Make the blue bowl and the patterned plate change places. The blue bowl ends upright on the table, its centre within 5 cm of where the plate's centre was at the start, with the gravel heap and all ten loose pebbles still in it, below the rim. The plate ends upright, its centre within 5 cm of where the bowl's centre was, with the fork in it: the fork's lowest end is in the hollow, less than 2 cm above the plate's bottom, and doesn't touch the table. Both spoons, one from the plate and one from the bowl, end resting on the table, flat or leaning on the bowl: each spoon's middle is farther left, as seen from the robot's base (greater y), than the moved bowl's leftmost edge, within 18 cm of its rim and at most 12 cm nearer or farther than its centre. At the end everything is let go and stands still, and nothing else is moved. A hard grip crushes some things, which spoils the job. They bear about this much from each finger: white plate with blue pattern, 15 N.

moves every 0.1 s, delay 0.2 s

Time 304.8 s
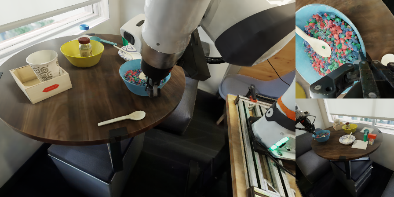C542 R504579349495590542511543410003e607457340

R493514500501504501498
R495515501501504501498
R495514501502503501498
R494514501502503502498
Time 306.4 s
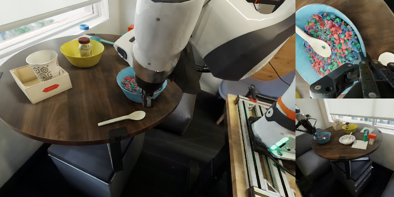C542 R502586347497590544508544411003e600459339

hold
hold
R500502501499500500528
R500502501499500500528
R501502500499500500526
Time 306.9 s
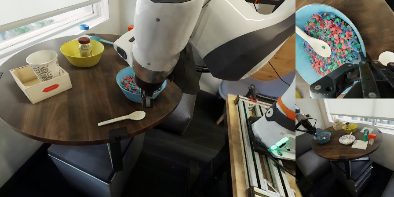C542 R501586347496590544508544411004e600459339

R504504499499500499516
R505504499500500499507
R505504499
R505504499
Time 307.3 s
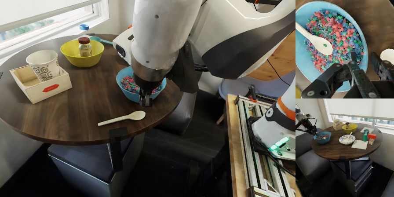C542 R500585348495590544508544411030e600459339

R504504499
R503503499
R502501498
hold
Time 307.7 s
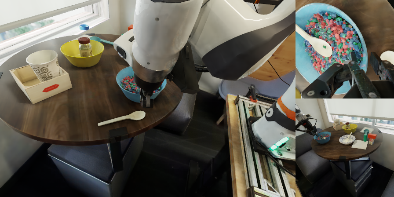C542 R501586348496590544508544411030e599459339

hold
R500495496
R500490495
R501478491
R502465487499500499500
R504459493497497497500
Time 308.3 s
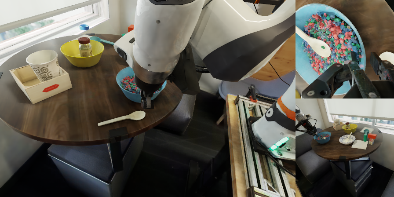C542 R501586347496590544509544411030e600459339

R507458500495493494500
R510467515493487491500
R513476528491483489500
R515485538490481487500
